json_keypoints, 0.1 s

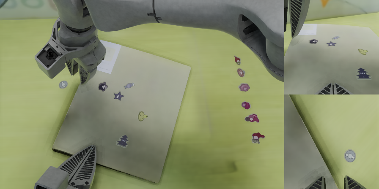R 547 172 58, 17 13 -98, 69 69 21, 24. L 362 147 28, 83 -37 -42, -41 -91 0, 0. Camera 34 55 817, 51 -3 -86, -6 -100 0
{"right": {"points": [526.8, 156.5, 175.7, 531.6, 157.1, 53.7, 562.3, 187.8, 63.2]}, "left": {"points": [262.8, 191.1, 78.0, 358.2, 137.7, 27.6, 366.3, 156.0, 27.7]}}

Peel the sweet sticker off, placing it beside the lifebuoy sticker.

{"right": {"points": [527.4, 122.5, 179.7, 527.8, 122.1, 57.7, 560.9, 150.2, 65.7]}, "left": {"points": [262.7, 191.0, 78.0, 358.1, 137.6, 27.6, 366.3, 155.9, 27.6]}}
